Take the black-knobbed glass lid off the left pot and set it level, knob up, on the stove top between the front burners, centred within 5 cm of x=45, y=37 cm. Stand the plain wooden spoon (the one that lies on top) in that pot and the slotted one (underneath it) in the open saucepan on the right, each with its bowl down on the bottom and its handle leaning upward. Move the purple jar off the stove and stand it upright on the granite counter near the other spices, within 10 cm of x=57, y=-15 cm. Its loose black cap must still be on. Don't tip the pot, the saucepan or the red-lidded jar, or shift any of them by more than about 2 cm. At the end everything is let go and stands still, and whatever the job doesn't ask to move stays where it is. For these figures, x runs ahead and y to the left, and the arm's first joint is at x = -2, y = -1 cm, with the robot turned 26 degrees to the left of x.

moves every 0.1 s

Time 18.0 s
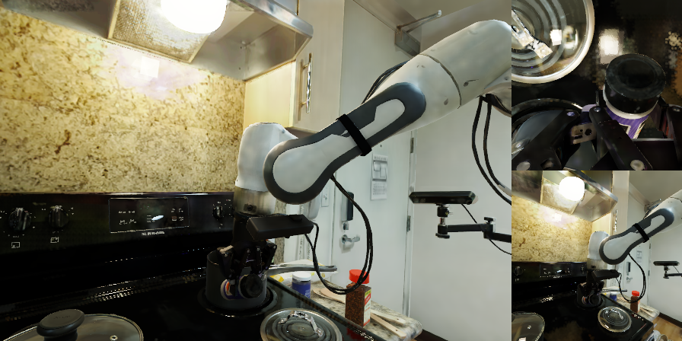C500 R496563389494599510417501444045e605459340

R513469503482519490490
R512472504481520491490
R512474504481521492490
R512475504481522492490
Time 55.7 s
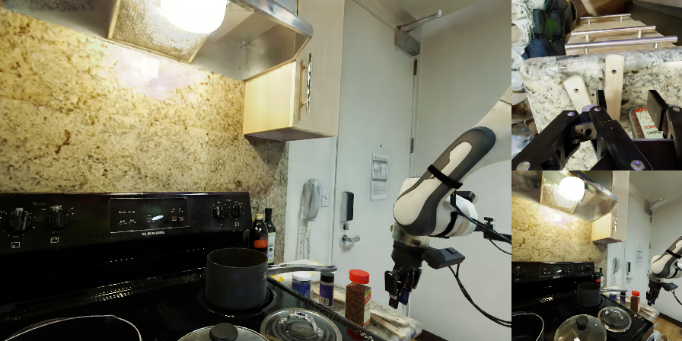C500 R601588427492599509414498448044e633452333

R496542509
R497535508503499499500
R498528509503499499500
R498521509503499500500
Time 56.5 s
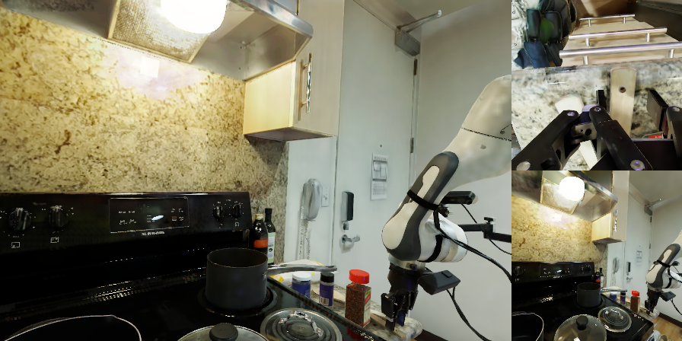C500 R601603429493599509414498448044e624456345

R497511506503499500500
R498511506503499500500
R498508506504500500500
R499506505504500500500
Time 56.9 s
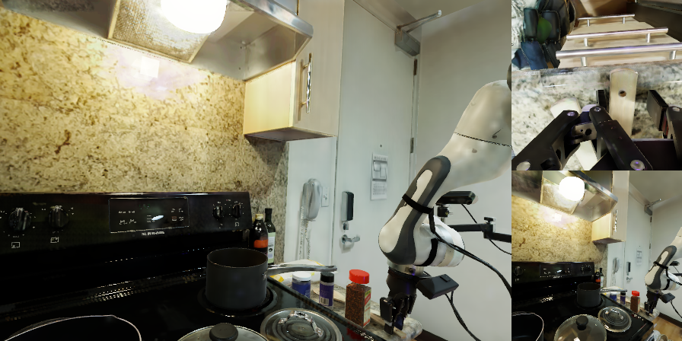C500 R600606429492599509415498448044e623457348

R500503505503500500500
R500501505503500500500
R500501505503500500500
R501501504503500500460
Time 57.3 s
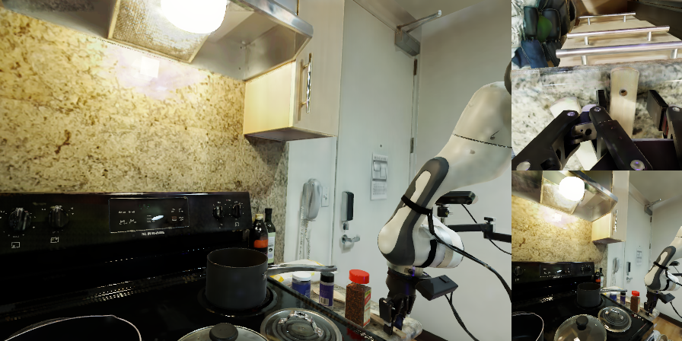C500 R600606430492599510415498448043e622457348

R501501503503500500460
R501501501502500500460
R502499499501500499469
R502499498501500499476
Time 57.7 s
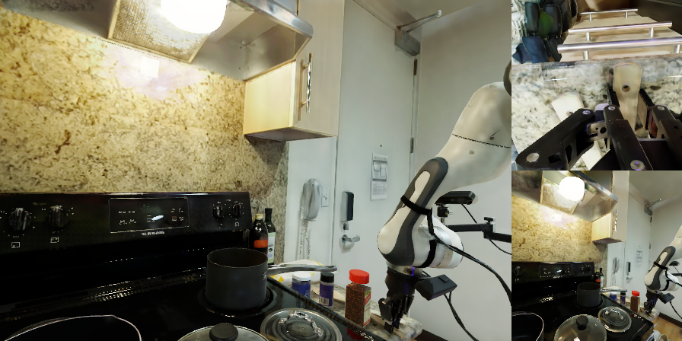C500 R600606431492599511415499448024e622457348

R502499498501500499476
R502499498501500499476
R502499498
R502499498
R502499498
R502499497
R502500497
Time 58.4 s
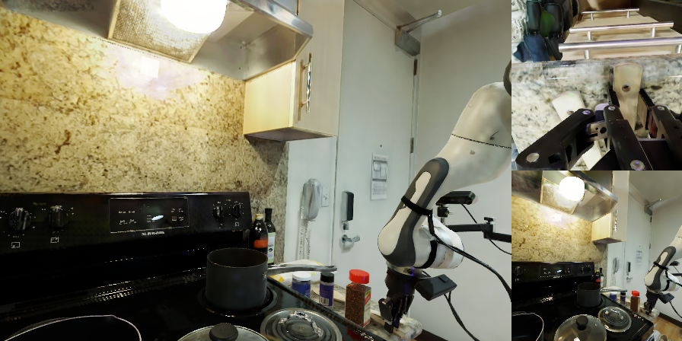C500 R600606431493599512415500447024e622457348

R502499497
R502499497
R502499497
R502499497
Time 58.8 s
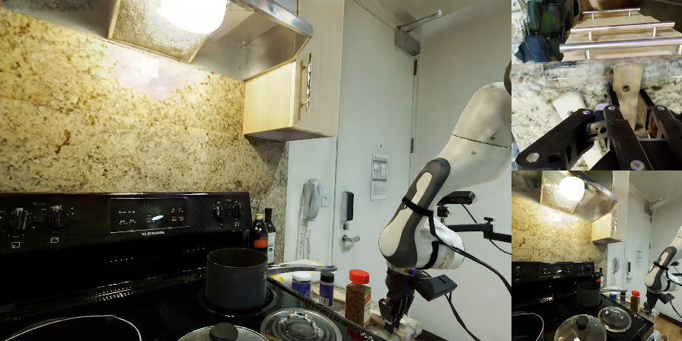C500 R600606431493599512415501448024e622457348

R501499497
R500499498
hold
hold
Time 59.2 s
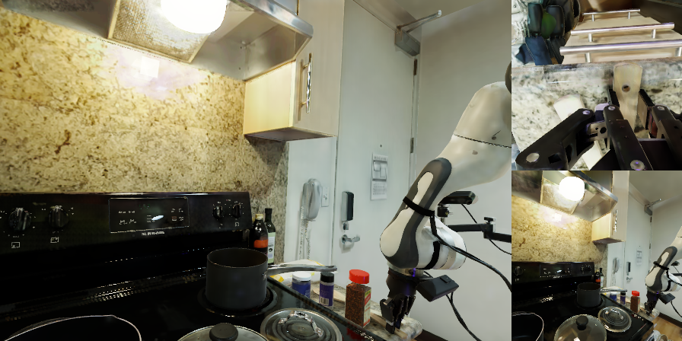C500 R600606430493599512415501448024e622457348

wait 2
R499488501
R499476502
R502456500
R506438497
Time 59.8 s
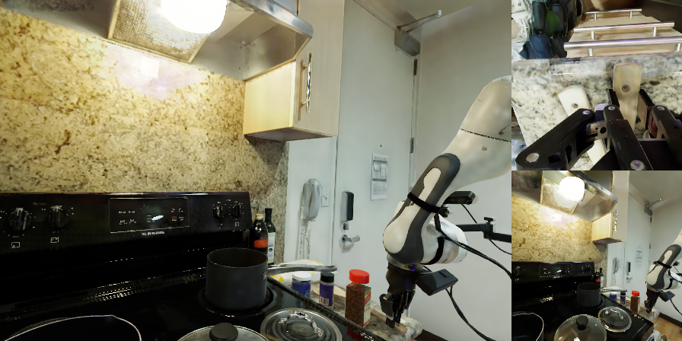C500 R601600431494599513415502447024e626455343

R511424495
R514415492
R515412491
R516412492499500501490
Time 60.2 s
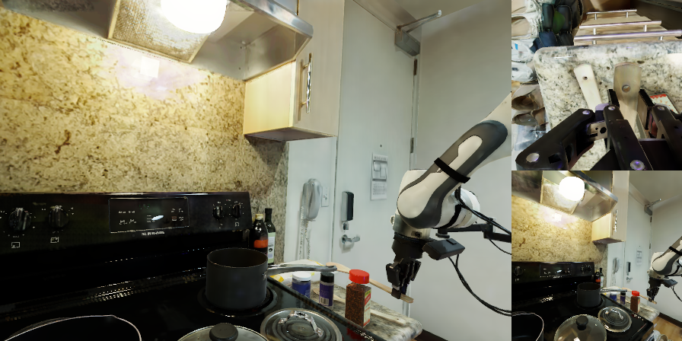C500 R604578429493599512415501447024e637452327

R503422496499497500490
R489432501499494498490
R474448506498491497490
R463461510498489495490
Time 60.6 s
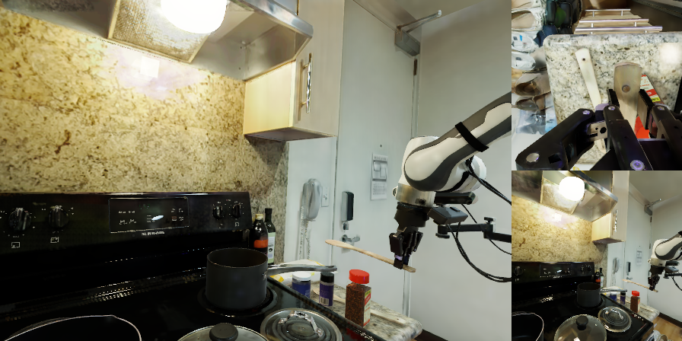C500 R601559428492599512418500443024e644452315

R457469513498487495490
R456473515497487494490
R456476515497486494490
R455477516497486494490
